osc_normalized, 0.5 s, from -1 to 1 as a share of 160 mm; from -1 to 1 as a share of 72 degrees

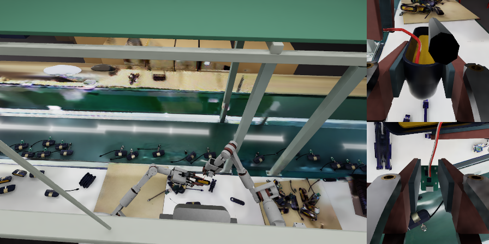R 437 -75 162, 12 21 -97, 20 95 23, 17. L 392 -45 139, -8 -94 -34, -100 9 -1, 28. Camera -102 39 1289, 65 4 -76, 6 -100 0

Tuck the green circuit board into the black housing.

[-0.080, 0.002, 0.063, 0.076, 0.044, -0.130, 0.70, 0.000, 0.000, 0.000, 0.000, 0.000, 0.000, 1.00]
